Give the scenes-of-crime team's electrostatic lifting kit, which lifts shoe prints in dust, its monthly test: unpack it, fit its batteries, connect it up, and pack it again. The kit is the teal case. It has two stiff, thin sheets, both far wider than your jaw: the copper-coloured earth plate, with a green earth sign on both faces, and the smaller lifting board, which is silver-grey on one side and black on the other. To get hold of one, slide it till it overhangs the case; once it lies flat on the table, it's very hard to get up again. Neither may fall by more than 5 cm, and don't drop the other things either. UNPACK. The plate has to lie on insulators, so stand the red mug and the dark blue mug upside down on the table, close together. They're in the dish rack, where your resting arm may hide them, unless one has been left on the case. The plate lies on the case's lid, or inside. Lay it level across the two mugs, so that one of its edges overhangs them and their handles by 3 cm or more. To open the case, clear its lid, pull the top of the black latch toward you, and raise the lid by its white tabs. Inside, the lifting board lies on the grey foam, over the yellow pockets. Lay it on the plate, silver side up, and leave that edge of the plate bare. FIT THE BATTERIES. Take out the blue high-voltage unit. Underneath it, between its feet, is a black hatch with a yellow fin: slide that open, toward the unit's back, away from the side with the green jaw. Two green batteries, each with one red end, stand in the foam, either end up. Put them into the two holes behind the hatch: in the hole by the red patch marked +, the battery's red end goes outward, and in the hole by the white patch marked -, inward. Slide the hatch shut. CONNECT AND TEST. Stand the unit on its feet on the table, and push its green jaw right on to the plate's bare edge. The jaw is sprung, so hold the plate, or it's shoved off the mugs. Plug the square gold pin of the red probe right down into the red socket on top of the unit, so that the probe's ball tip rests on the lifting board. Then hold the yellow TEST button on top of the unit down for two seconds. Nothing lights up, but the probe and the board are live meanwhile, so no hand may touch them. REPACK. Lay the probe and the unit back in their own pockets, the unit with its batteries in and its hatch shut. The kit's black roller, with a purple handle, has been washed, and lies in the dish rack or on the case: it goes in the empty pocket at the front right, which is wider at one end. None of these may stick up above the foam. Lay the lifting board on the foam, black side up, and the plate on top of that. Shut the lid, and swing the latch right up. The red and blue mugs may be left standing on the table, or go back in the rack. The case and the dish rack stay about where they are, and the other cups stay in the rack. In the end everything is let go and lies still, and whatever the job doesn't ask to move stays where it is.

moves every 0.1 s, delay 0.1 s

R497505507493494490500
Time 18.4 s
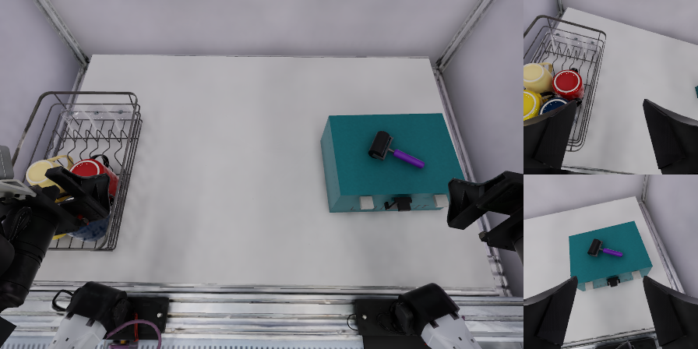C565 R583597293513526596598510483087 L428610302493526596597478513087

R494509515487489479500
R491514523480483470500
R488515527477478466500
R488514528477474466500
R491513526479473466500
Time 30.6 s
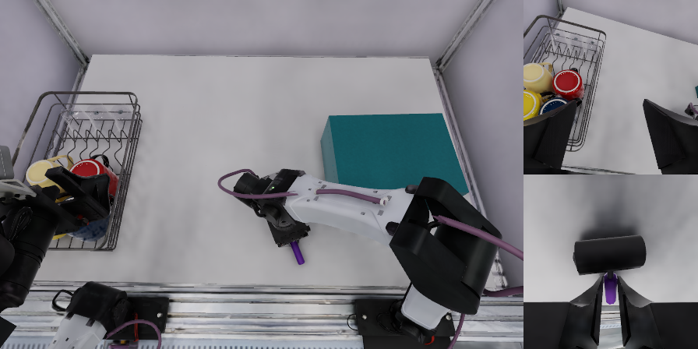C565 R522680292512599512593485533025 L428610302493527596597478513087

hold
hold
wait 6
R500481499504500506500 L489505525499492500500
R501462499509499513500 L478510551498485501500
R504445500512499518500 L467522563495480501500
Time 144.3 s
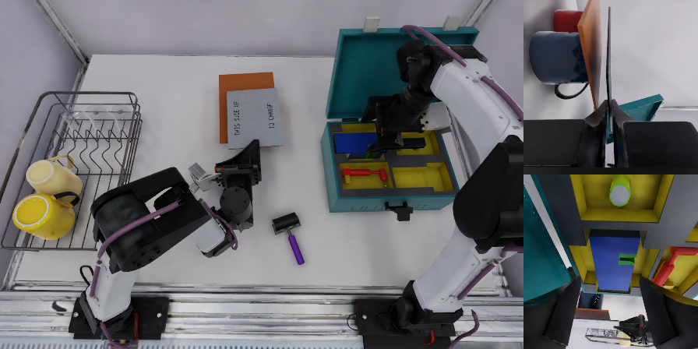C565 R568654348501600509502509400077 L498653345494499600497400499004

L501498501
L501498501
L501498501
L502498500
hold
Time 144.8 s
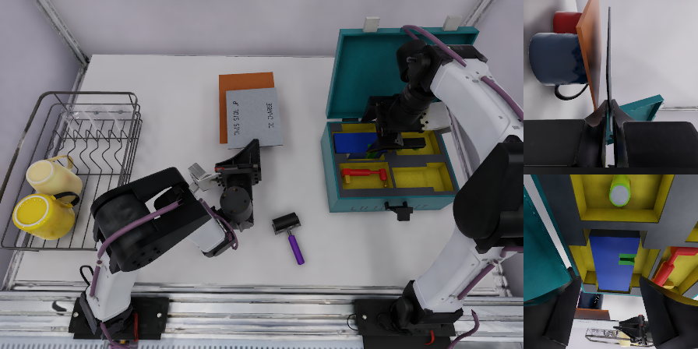C565 R568654348501600509502509400077 L498652346493499600497400499004

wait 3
L502504498499501500497
L504508498499501501497
L504511497498500502497
L503510498
L503508498
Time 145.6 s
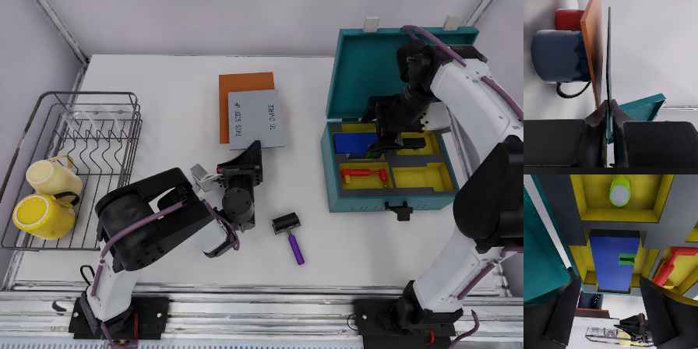C565 R568654348501600509502509400077 L499654345493500600498400499004

L502508499498500501497
L503510498
L503512498498500502497
L502510498498499502497
L501507499
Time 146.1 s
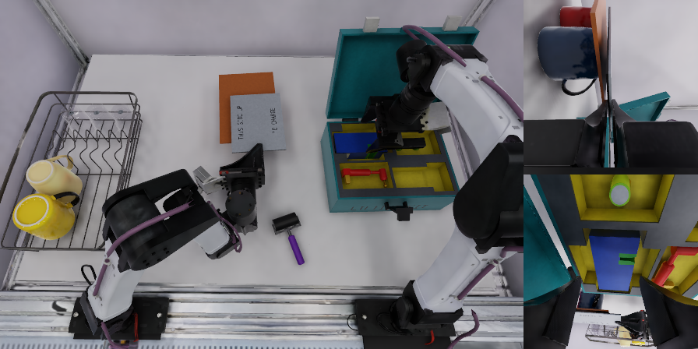C565 R567654348501600509502509400077 L500656344493500600499400500004

L499503500
L499503500
L499503500
L500503500
L500503500
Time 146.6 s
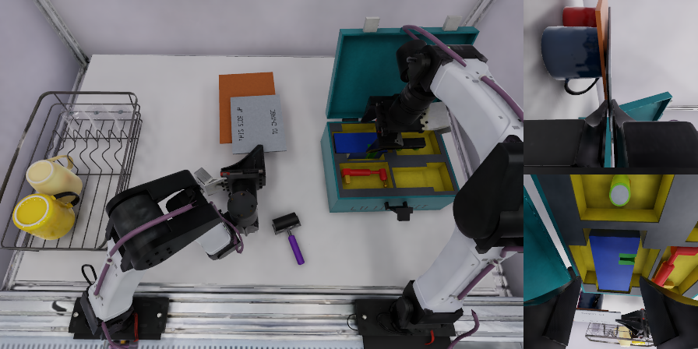C565 R567654348501600509502509400077 L501657344493501600500400501004

L500503500
L500503500
L500503500
L500503500
L500503500
L500503500
L500503500
L500502500
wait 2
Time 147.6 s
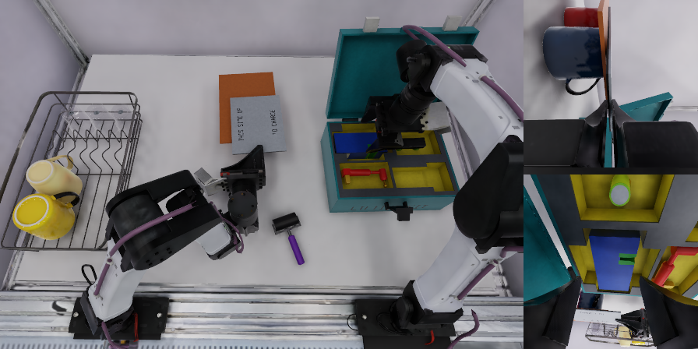C565 R567654348501600509502509400077 L500657344492501600500400501004

L500501500499501501533
L500501500499501501533
L500501500500501501528
hold
hold
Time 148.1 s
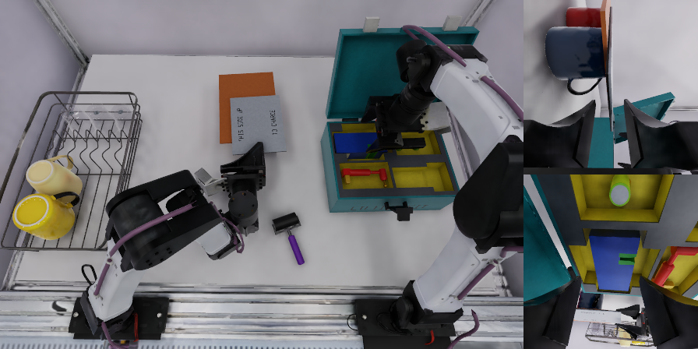C565 R567654348501600509502509400077 L500658344492502600500400502036

hold
hold
hold
hold
hold
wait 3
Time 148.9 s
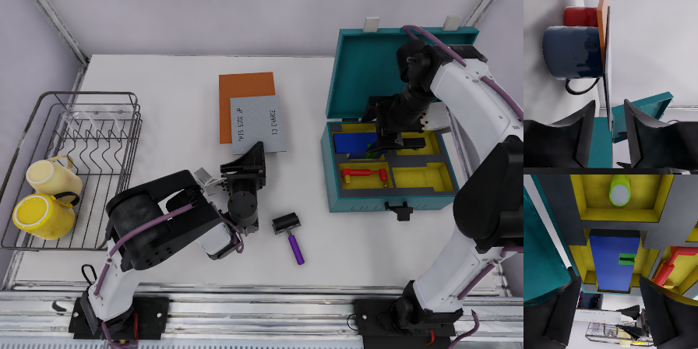C565 R567654348501600509502509400077 L501657344493501600500400501036

hold
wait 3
R497499499500500494495
R494499499500501488495
R492498498501502482500
R493497499501504478500
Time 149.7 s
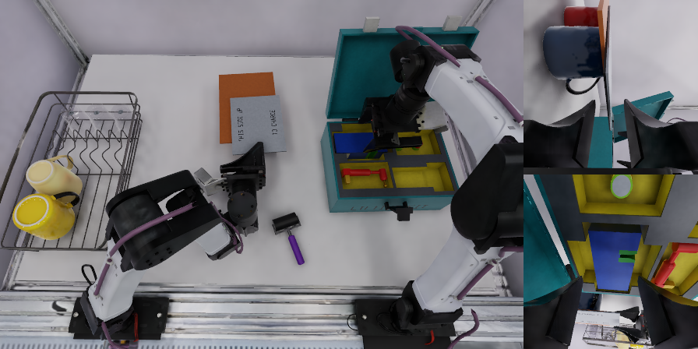C565 R565654348505599510504509401072 L501657344493501600500400501036

R499497498501506476500
R503497498501507474500
R509500498500507480500
R513501498500506485500
R516500498499505491500
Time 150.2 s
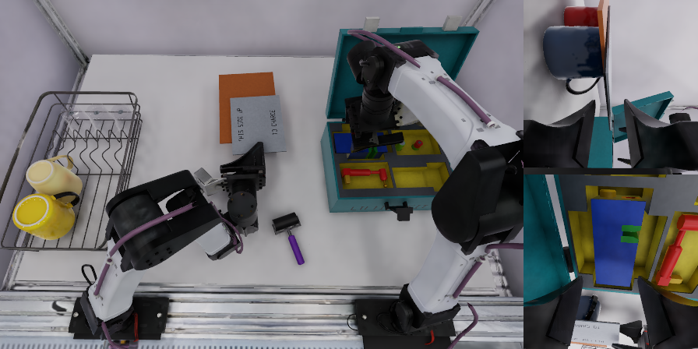C565 R558653348525596512507511401072 L501657344493501600500400501036

R515499499500504493500
R513507498497504494500
R511513499495503494500
R510515499495503495500
R508515499495502496500
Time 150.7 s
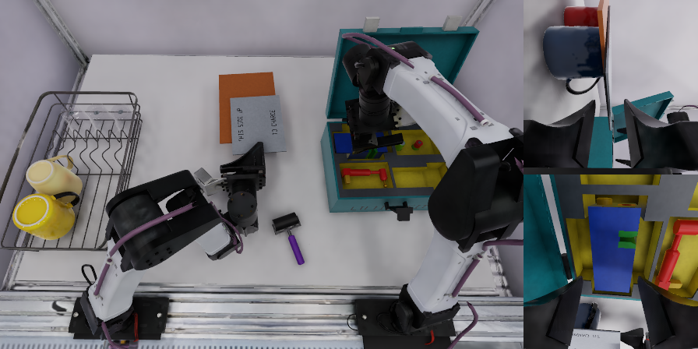C565 R560655347530595509505508400072 L501657344493501600500400501036

R508512499496502496500
R507510499496502496500
R507511499496502496500
R507510499497502497494
R507508499497501497494
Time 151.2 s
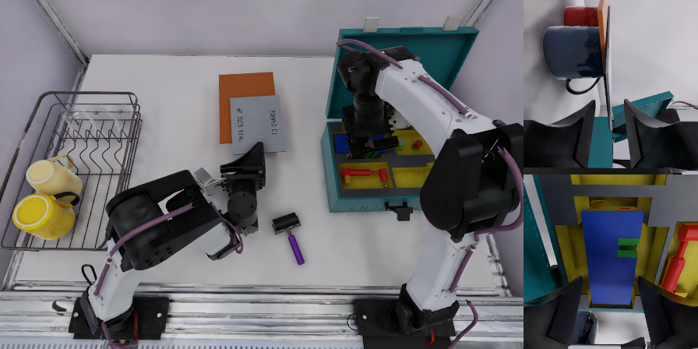C565 R560660347532595504504503400071 L501657344493501600500400501036

R507508499497501497500
R506508499497501497500
R507506499498501497500
R506502500
R506500500
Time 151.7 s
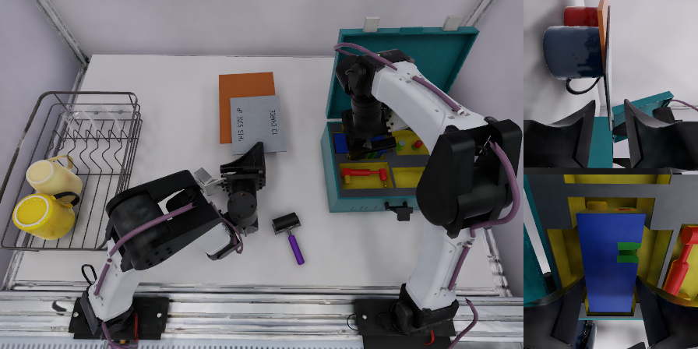C565 R560663347533594502504500400067 L501657344493501600500400501036

R506500500
R506500500
R506500500
R505500500
R504500500
R502500499
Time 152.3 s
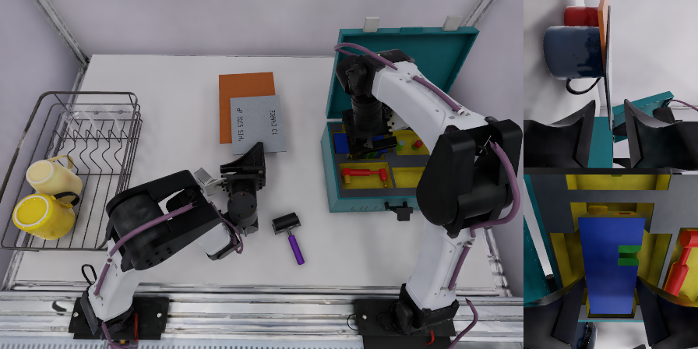C565 R562663347535594502504501400067 L501657344493501600500400501036

hold
hold
hold
hold
hold
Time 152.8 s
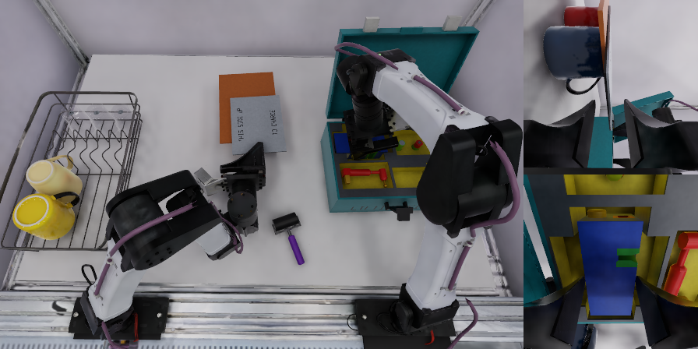C565 R562663347535594501503500400067 L501657344493501600500400501036

R499500500500500500474
R499500500500500500474
R500500500500500500481
R499500500500500500485
R499500500500500500485
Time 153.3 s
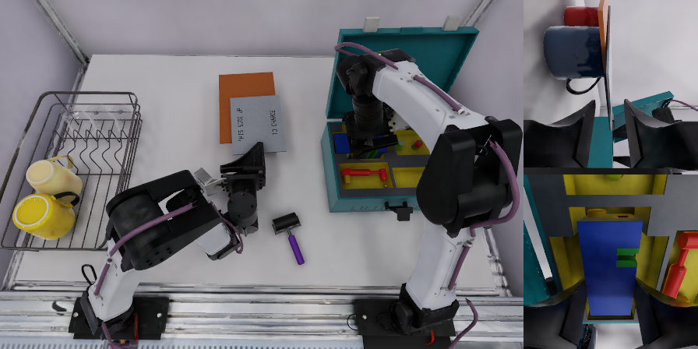C565 R562663347535594501503500400056 L501657344493501600500400501036

R500500500500500500485
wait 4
R500486500504500501490 L501500488
R500472500508500502490 L502500476499499500500
R500459500512500503490 L502499466
R500446500516500504490 L502493462500499497500
R497434498518495506490 L495472466502499493500
R494431495517490506490 L489452471505499488500
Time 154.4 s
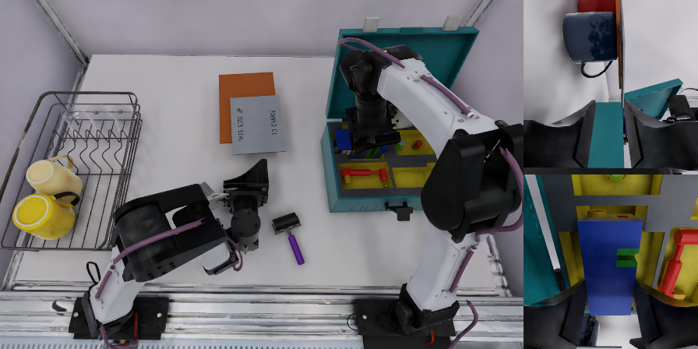C565 R562657347534594507503506400056 L502662334497505600506400505036

R486440490511475506490 L499439481506509487500
R478449486505461506490 L513441488506520488500
R473456483501449505490 L530461494504534495500
R468457481500443504490 L544479494502545501500
R468455481502439504490 L545491490500552505500
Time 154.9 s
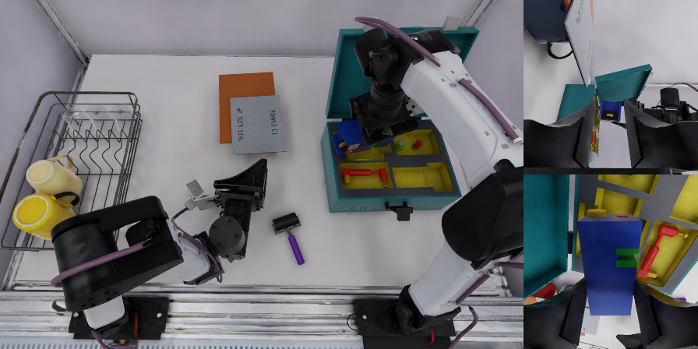C565 R559642343526595519532510406056 L504646328515500599496400500036

R470453481503438503490 L544494479499558506500
R473453482505437503490 L532489466498561504540
R474454482507437503490 L521484457497563501540
R475457483508437502490 L497478451498561499538
R476459484509437502490 L478473448498560498512
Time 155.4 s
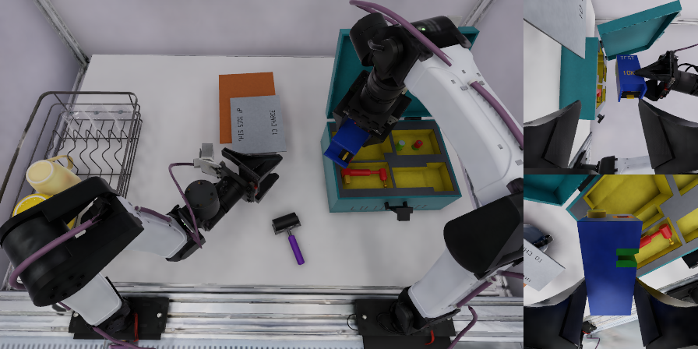C565 R551633336509596525584506446056 L511646326567507574504400506076

R475461487510437502490 L464470456500547497508
R475463489511437502490 L459467464503536496500
R474466490512437502490 L463471474505523496500
R473469491512436502490 L467476485506513497500
R471474492512436503490 L480483490506508498500
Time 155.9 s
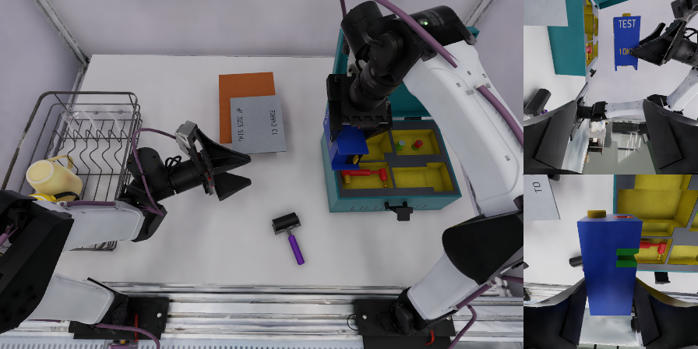C565 R545627331493596526599504511056 L496637320590505543502400507086

R469478494511436503490 L491487491505506499500
R464489496509437503490 L499490491505505499500
R459498497507438503490 L500490493505504499500
R457512497502446503490 L500489494505503499500
R457521497499455503490 L500489495505502499500
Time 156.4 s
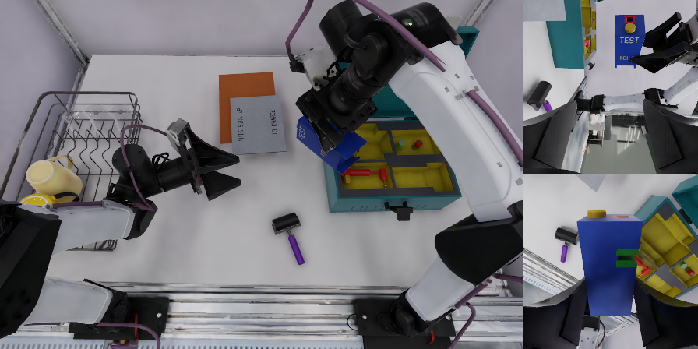C565 R537625328480596519570501572056 L492636319592504539502400507086

R455515494499465505490 L500490496505501499500
R453506491501473507490 L501493498504501499500
R449495488503477509490 L500497500
R446489486505480510490
R458487491505485510490
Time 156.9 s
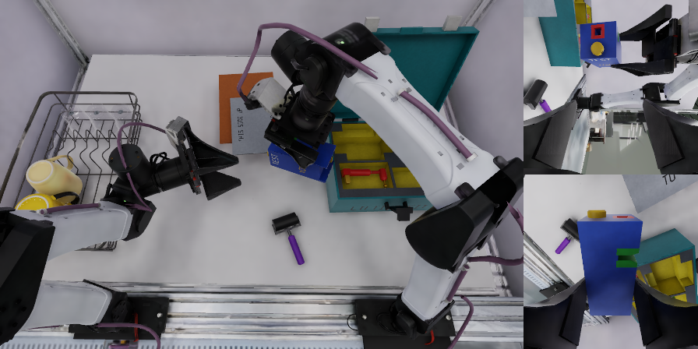C565 R524634325479598505540503592056 L492634317593502537501400504086

R472489495503490510490
R483490500502494509490
R488490503502496509490
R488490504503496508490
R488490503502496508490
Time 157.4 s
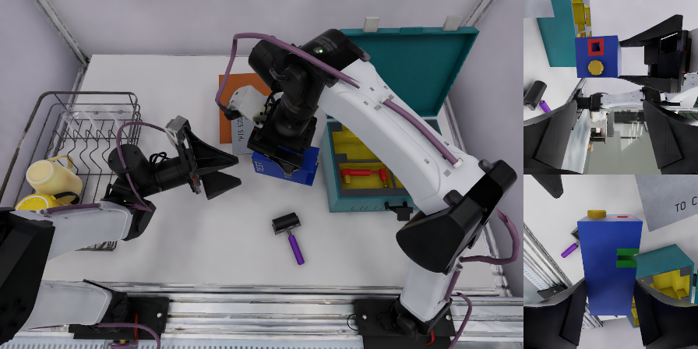C565 R517633322477597505532503595056 L492633317593501537500400503086

R489490503503496508490 L500502501
R491492503502497507490 L500502501
R494495502502499505490
R497496501502500503490
R499496501
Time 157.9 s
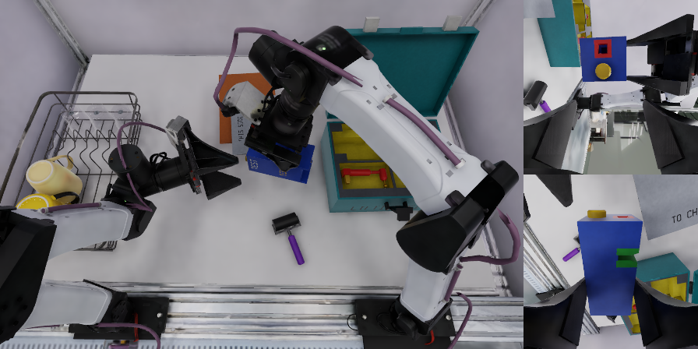C565 R515632323471596504529504596056 L492633317593502537501400503086

R500497499
R502497498
R502497498
R502498497
R502499497
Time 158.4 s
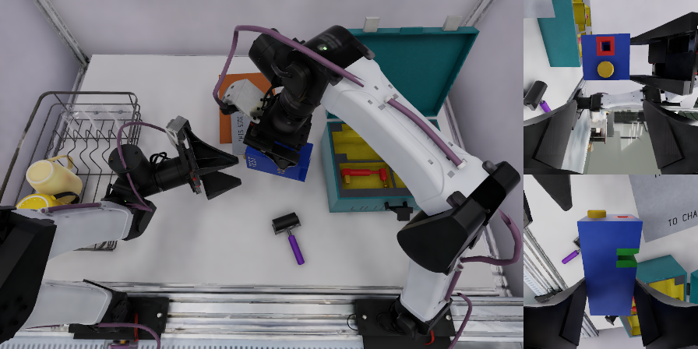C565 R514631324470595506529503596056 L492633317593502537501400503086

R502500498
hold
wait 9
R492501497500498500490
R484501494500496500490
R477501492501494500490
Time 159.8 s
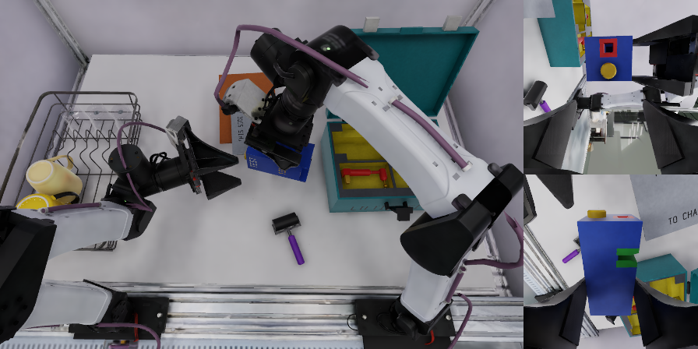C565 R514630323469595506528503596056 L492633317593502537501400503086

R470501490501492501490
R475502493500494501490
R478505495500495500490
R481506497499496500490
R480505497500496500490
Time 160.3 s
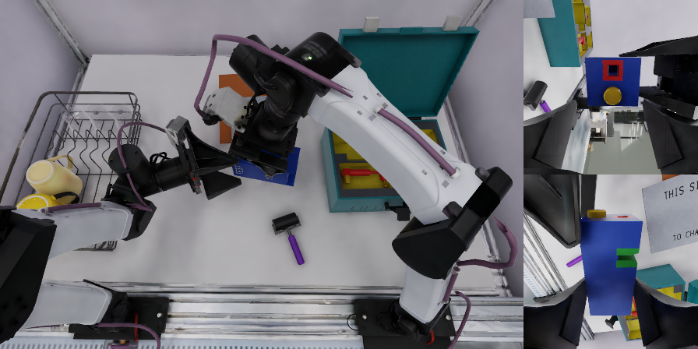C565 R507629319468594506521501598056 L492633317593502537501400503086

R483504497500496500490
R485504497499497500490
R486504498499497500490
R486504499500497500490
R485505497499497500490
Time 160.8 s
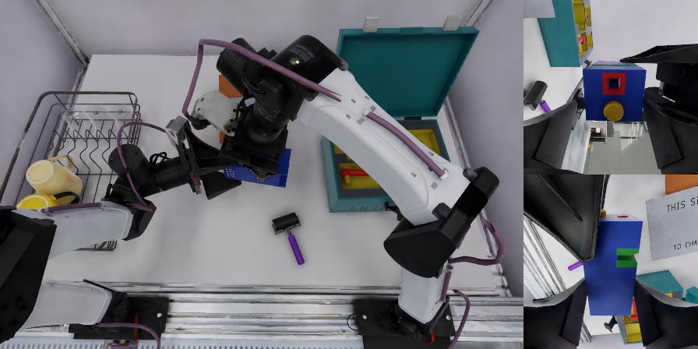C565 R502629318467594505518501598056 L492633317593502537501400503086

R485505496499496499490
R485505497500497500490
R488505498
R492506499
R494505501
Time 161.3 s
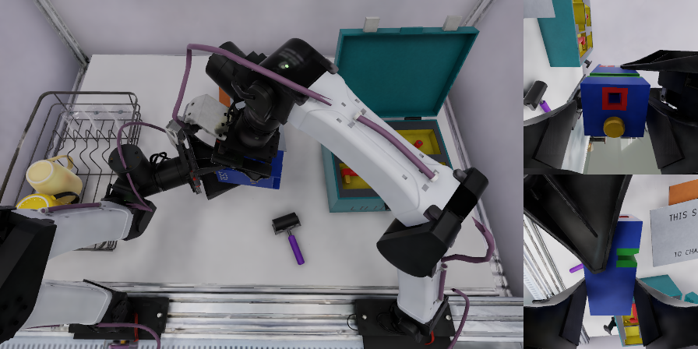C565 R499629317466594505515500599056 L492633317593502537501400503086

R494505502
R494505502
R494505502
R494505501
R495504501
R496501501
R497498501
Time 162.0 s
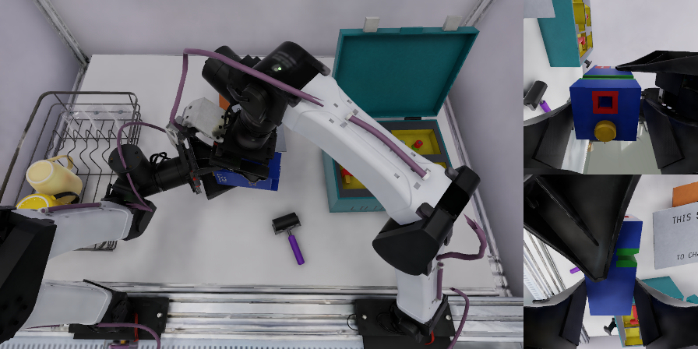C565 R498631317467594503514501599056 L492633317593502537501400503086

R498498502
R499499502
hold
hold
hold
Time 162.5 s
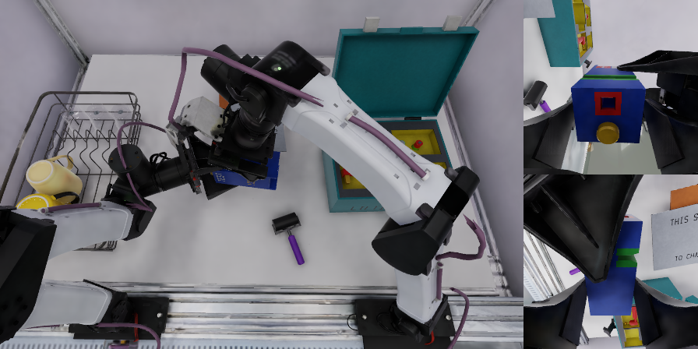C565 R498630317466594504514501599056 L492633317593502537501400503086

hold
L500500500500500500460
L500500500500500500460
L501500500500500500466
L500500500500500500481
L500500500500500500481
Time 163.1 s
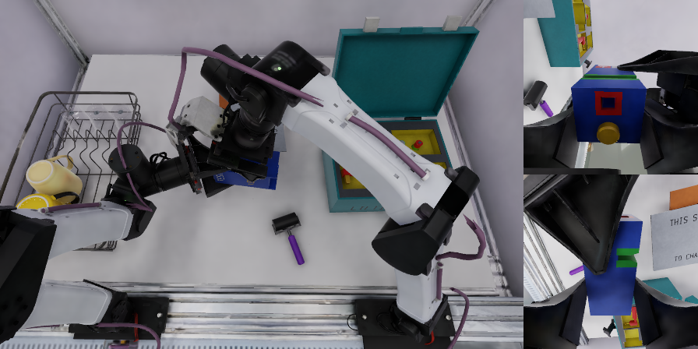C565 R498630317466594504514501599056 L492633317593502537501400503060

L500500501500499500481
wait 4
R501500500499500499521
R501500500499500499521
R501500500499500499518
R502504498 L499495500
